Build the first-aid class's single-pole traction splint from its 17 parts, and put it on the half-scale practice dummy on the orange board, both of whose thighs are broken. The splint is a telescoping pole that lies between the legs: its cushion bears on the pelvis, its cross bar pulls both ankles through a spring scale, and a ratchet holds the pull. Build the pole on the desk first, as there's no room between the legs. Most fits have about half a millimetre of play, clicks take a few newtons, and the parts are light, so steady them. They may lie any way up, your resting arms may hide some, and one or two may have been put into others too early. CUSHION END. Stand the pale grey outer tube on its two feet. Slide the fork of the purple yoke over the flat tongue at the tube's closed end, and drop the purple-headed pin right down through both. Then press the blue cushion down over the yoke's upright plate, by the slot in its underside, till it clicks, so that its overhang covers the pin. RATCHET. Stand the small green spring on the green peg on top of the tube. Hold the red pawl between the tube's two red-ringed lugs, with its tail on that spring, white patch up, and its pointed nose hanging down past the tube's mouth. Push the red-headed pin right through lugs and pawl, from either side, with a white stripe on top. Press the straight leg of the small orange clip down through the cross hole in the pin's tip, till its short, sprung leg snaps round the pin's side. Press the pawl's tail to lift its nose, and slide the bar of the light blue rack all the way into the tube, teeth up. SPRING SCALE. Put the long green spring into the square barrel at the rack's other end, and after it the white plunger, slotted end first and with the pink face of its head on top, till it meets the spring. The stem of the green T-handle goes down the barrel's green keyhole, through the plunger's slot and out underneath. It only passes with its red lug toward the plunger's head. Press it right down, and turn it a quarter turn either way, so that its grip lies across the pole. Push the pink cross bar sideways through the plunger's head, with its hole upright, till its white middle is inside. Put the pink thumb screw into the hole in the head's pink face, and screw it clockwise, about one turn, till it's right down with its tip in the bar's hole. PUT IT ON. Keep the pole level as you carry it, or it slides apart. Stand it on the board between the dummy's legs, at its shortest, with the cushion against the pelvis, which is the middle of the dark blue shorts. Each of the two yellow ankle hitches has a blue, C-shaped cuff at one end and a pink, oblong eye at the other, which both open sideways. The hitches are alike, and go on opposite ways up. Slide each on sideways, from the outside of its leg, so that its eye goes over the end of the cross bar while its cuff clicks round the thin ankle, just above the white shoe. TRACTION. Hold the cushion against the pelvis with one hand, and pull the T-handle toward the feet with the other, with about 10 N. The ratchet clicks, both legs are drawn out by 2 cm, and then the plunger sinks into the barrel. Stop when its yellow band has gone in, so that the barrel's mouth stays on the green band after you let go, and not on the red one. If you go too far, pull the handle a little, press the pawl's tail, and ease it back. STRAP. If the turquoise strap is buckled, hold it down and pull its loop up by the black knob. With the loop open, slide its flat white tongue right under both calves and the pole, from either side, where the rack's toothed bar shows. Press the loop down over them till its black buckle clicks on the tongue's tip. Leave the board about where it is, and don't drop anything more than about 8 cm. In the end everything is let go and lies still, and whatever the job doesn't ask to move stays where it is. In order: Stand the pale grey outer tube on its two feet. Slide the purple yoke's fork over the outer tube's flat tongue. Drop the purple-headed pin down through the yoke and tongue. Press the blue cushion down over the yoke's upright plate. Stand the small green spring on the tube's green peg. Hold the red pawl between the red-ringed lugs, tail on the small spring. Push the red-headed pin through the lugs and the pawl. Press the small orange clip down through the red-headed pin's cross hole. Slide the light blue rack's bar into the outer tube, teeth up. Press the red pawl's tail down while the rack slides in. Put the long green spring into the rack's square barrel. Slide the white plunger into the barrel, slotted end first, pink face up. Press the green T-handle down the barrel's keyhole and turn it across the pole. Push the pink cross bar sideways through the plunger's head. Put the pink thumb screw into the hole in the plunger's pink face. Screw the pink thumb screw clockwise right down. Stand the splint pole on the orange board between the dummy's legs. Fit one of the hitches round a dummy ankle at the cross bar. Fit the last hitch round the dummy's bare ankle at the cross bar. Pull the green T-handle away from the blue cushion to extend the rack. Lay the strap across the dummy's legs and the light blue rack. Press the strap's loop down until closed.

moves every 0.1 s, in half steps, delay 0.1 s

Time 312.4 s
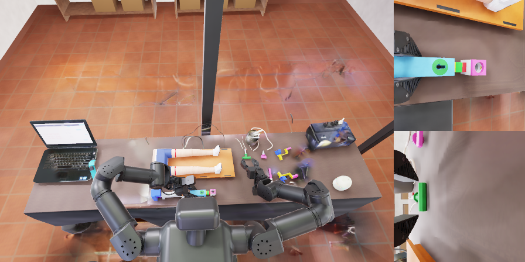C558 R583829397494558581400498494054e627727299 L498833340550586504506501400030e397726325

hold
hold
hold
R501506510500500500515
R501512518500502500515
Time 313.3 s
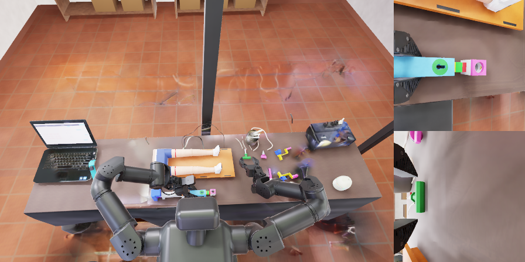C558 R583832401495558581400499495068e625728305 L498833340550586504506501400030e397726325

R499512514
R499512514
R499510512
R499510510
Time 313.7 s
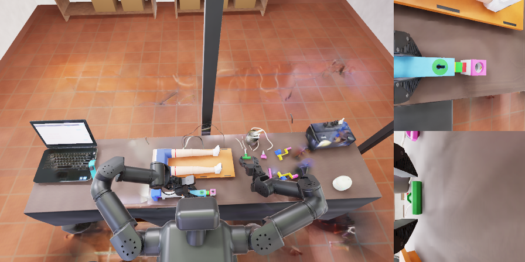C558 R583834404495558581400499495068e623730307 L498833340550586504506501400030e397726325

R499508510
R500506506
R500504504
R500502504500500500486
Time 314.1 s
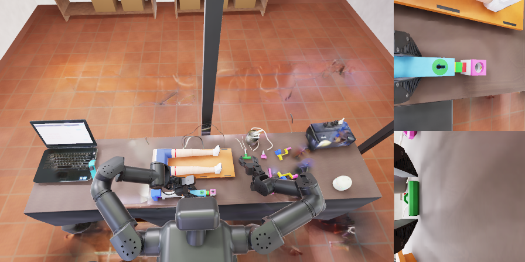C558 R583835405495558581400499495068e622730309 L498833340550586504506501400030e397726325

R500500502500500500486
R500500500500500500489
R500500500500500500495
hold
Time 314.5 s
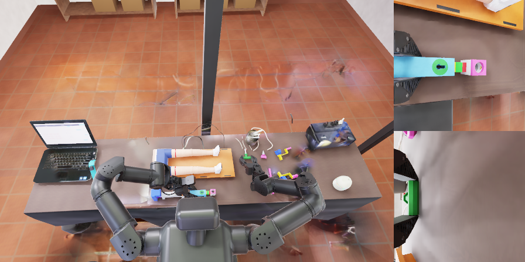C558 R583835405495558581400499495056e622730309 L498833340550586504506501400030e397726325

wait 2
R500500500500500500489
R500500500500500500489
R500500500500500500490
hold
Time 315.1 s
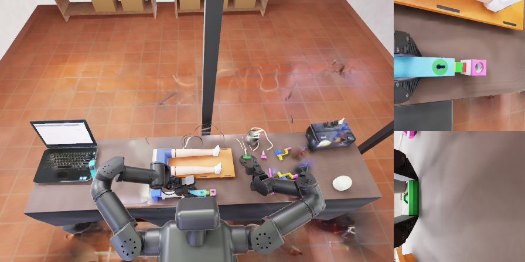C558 R583835405495558581400499495056e622730309 L498833340550586504506501400030e397726325

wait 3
R500496500
R500490500
R500476500
R500466500
R500474502
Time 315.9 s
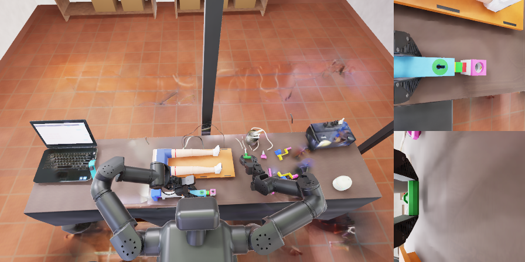C558 R583832405495559581400499494056e623729307 L498833340550586504506501400030e397726325

R500488504
hold
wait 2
R500500500496502500490e500496500
R492496500490504499490e496488506
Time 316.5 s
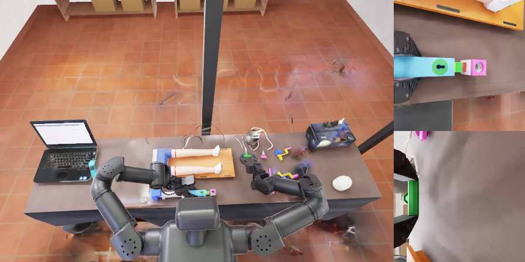C558 R583831405496560580400499495056e624727306 L498833340550586504506501400030e397726325

R474484501482506501490e491476514
R454474493472504500490e487466519
R435462482470500500490e485460521
R426452470470496500490e483458519
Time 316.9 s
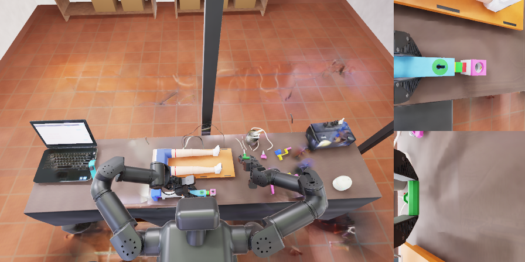C558 R576828401499574567400499500056e622722309 L498833340550586504506501400030e397726325

R426452458470492500490e485458515
R436452460478492501490e487464511
R457466474488492499490e492476506
R481484489494496500490e496490504
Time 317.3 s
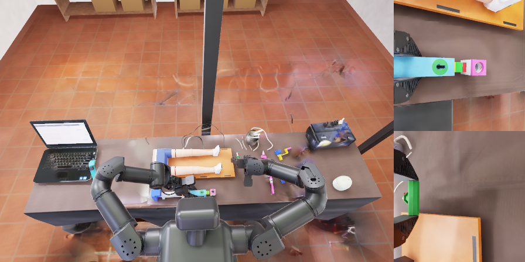C558 R565821393496584554400498495056e620716311 L498833340550586504506501400030e397726325

R494494498
hold
hold
hold
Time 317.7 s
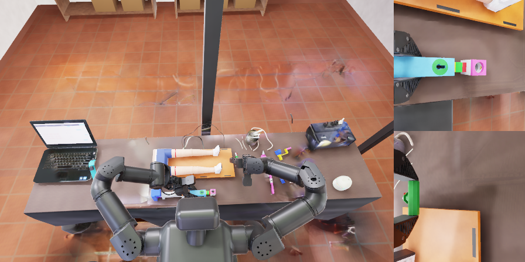C558 R564820393496584553400498495056e619715312 L498833340550586504506501400030e397726325

hold
hold
R500496502e498498502
R496484506496502498490e491490512
R485466515490504495490e479482523
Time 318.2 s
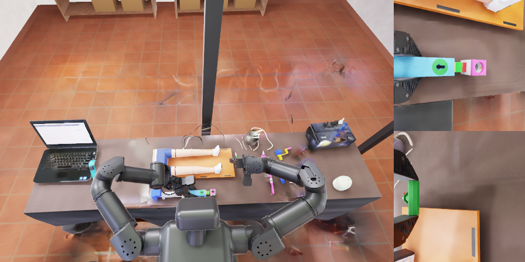C558 R564820392497586551400499496056e618714313 L498833340550586504506501400030e397726325

R467444522488504495490e468472532
R447426521486502499490e460466536
R423412512484498501490e454462538
R402396503484494505490e448462539
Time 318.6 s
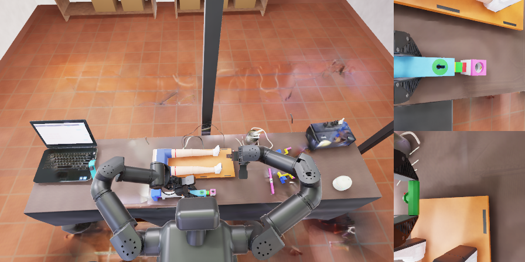C558 R554807394499591540400500498056e611708319 L498833340550586504506501400030e397726325

R382390490483490509490e446462537
R375388477483486511490e444466533
R378392467485482511490e446470529
R392404462487482511490e455474522
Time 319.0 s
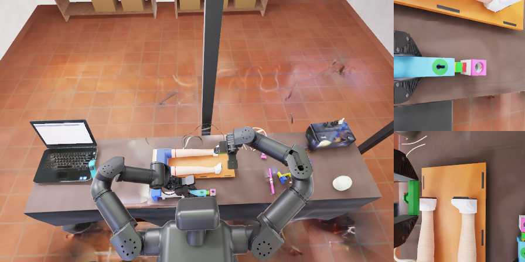C558 R530785389490596527401492489056e601702326 L498833340550586504506501400030e397726325

R416426467489484509490e463482516
R447454481496490506490e477490511
R478482493e492496504
R496498498
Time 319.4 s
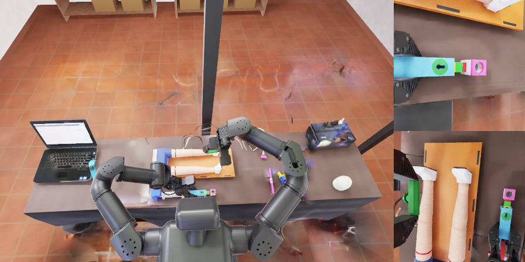C558 R519774384484596522402487483056e595699328 L498833340550586504506501400030e397726325

hold
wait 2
R500508494496500500490e496502504
R497532476484502497490e485510515
R497562454468504492490e468520528
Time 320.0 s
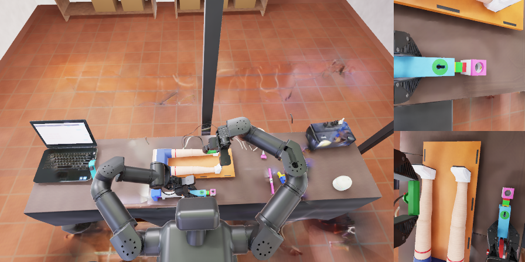C558 R518776382484597518402487484056e593700330 L498833340550586504506501400030e397726325

R494586434455504488490e452532541
R489596417445506485490e439546547
R483598407441506485490e431556548
R479594403441504485490e427566546
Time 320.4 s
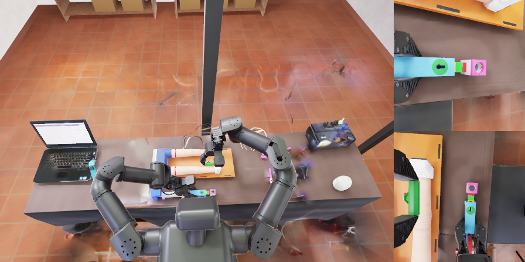C558 R515793365493598481401491492056e583708337 L498833340550586504506501400030e397726325

R475582405443502485490e424572540
R471570408447500487490e426574532
R470558420453500489490e433570522
R472546434462500492490e443562515
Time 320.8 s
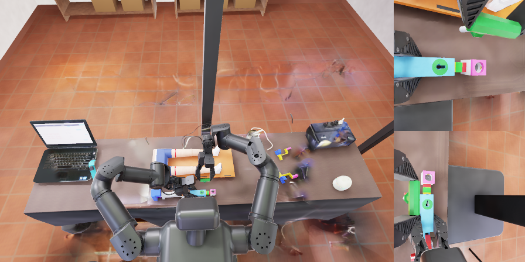C558 R509805347500584446400497495056e570720344 L498833340550586504506501400030e397726325

R479534451472500494490e458548508
R488520471484500497490e476530503
R497512490e490514501
R498504498
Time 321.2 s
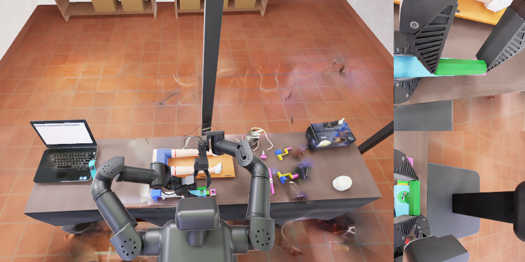C558 R506809340502576436400499495056e563727345 L498833340550586504506501400030e397726325

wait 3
R500502500
R500504500
R500506500
R502506500
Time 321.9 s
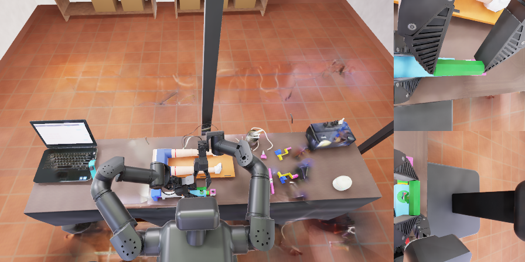C558 R506810340502576435400499495055e563728345 L498833340550586504506501400030e397726325

R502506500
R502506500
R502506500
R502506500
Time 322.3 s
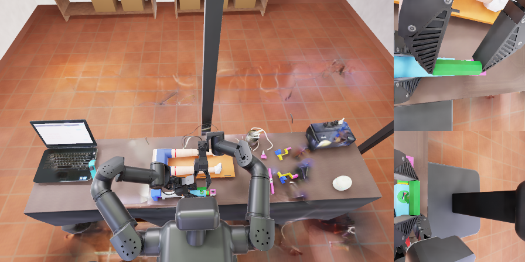C558 R506811340502576435400499496055e562729345 L498833340550586504506501400030e397726325

R500506500
R500506500
R502506500
R502506500
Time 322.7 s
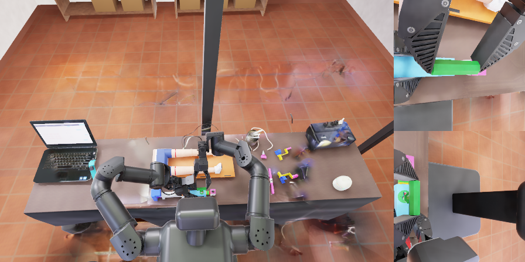C558 R506812340502576435400499495055e562729345 L498833340550586504506501400030e397726325

R502506500
R502506500
R500506500
R500506500
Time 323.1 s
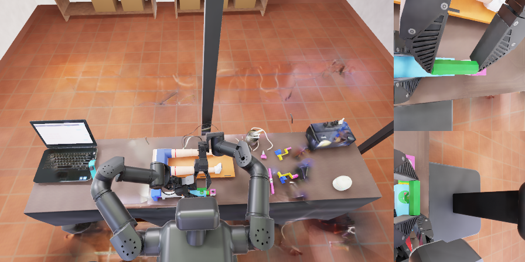C558 R506813340502576435400499495055e562730345 L498833340550586504506501400030e397726325

R500506500
R500504500
R500504500
R500506500
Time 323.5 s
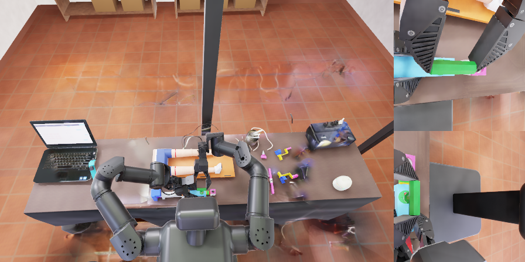C558 R506814340502576435400499495055e562731345 L498833340550586504506501400030e397726325

R500506500
R500506500
R500506500
R500506500
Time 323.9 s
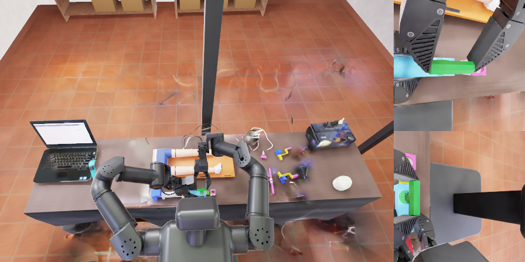C558 R506815340502576435400499495055e561732345 L498833340550586504506501400030e397726325

R500506500
R500504500
R500504500
R500506500
